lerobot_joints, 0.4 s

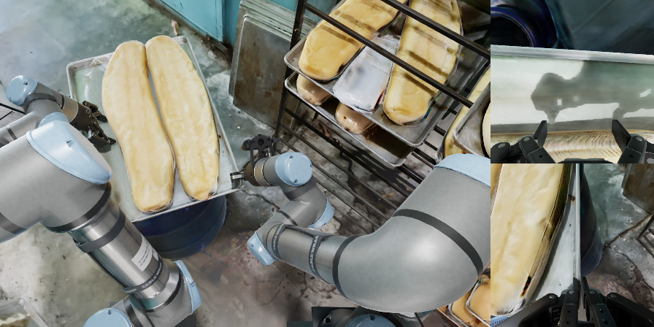R joints -45 -106 -137 3 95 29, 444 10 40, 29 41 -86, 34 -89 -31, 8. L joints -52 -117 -103 -56 68 -75, 590 437 30, 16 -36 -92, 91 41 0, 88. Camera 42 -4 1005, 42 0 -91, 2 -100 1
{"right_j1.pos": -45.4, "right_j2.pos": -105.9, "right_j3.pos": -137.1, "right_j4.pos": 3.2, "right_j5.pos": 95.1, "right_j6.pos": 28.7, "right_grip.pos": 9, "left_j1.pos": -52.2, "left_j2.pos": -116.9, "left_j3.pos": -103.4, "left_j4.pos": -55.7, "left_j5.pos": 67.7, "left_j6.pos": -75.3, "left_grip.pos": 100}

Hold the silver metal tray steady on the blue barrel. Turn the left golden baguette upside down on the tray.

{"right_j1.pos": -45.4, "right_j2.pos": -105.9, "right_j3.pos": -137.1, "right_j4.pos": 3.2, "right_j5.pos": 95.1, "right_j6.pos": 28.7, "right_grip.pos": 0, "left_j1.pos": -50.6, "left_j2.pos": -114.9, "left_j3.pos": -100.8, "left_j4.pos": -63.9, "left_j5.pos": 62.1, "left_j6.pos": -70.3, "left_grip.pos": 100}
